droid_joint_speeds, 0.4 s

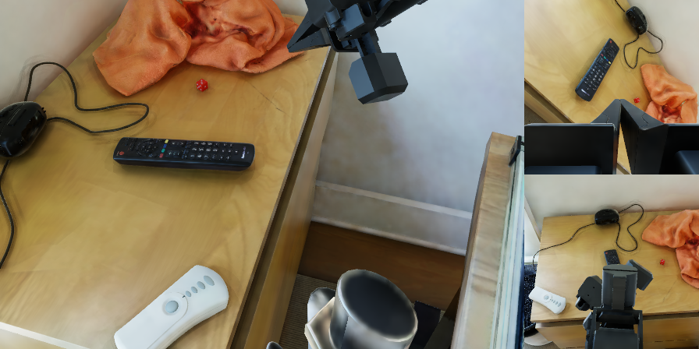R joints 1 77 68 -35 -1 -58, 385 10 238, 72 4 -70, 61 -52 60, 0. Camera 236 430 503, 29 -62 -73, -91 -42 0

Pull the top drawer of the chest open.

[0.04, 0.52, -0.67, 0.93, -0.02, -0.79, 1.00]
